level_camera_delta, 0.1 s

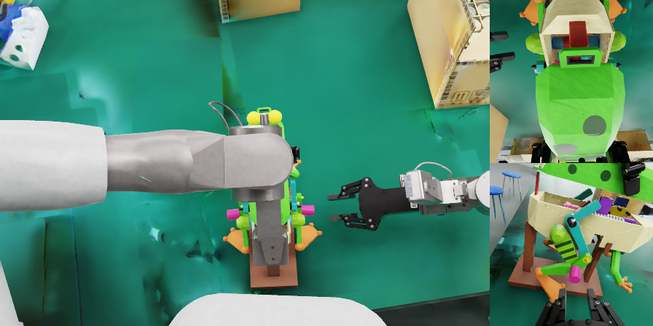R 105 916 407, -97 25 2, -4 -23 97, 27. L -12 784 442, -1 86 52, -100 1 -3, 60. Camera 1010, -5 88 48, 100 6 0

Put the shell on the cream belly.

R500500500500500500499 L500503500500501501488
